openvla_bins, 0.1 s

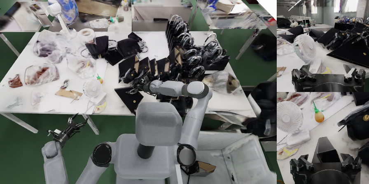R -79 -18 1307, -73 9 68, 57 -47 67, 87. L -412 176 1100, 37 -58 73, 92 32 -22, 88. Camera 1199, 1 -56 -83

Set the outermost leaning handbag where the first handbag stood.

128 128 128 128 128 128 255 128 128 128 128 128 128 255
